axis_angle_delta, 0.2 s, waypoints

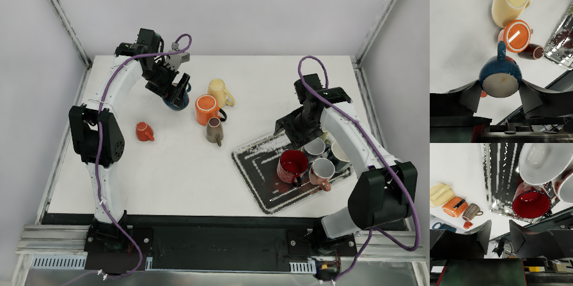R 281 -191 149, 24 11 -97, -82 -51 -26, 46. L 434 162 150, 24 -43 -87, -63 -75 20, 86. Camera -182 -6 940, 49 3 -87, 2 -100 -2

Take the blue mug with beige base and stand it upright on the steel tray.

right position: 1.2 2.1 1.1; rotation: 0.60 -0.55 0.58 18.2; gripper: 4.6
left position: -1.1 -1.8 4.1; rotation: -0.96 -0.19 0.19 16.7; gripper: 4.4
